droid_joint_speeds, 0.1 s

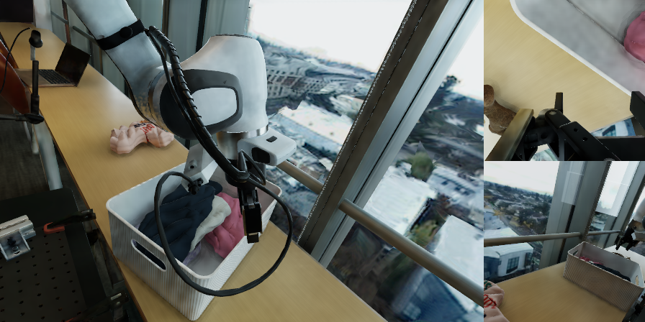R joints 1 16 -17 -125 -15 154 29, 592 -185 205, 19 -24 -95, 52 85 -11, 69. Camera 304 -414 552, 61 63 -49, 78 -58 22

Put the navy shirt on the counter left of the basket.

[0.04, -0.02, 0.20, 0.10, 0.23, -0.31, -0.27, 0.21]
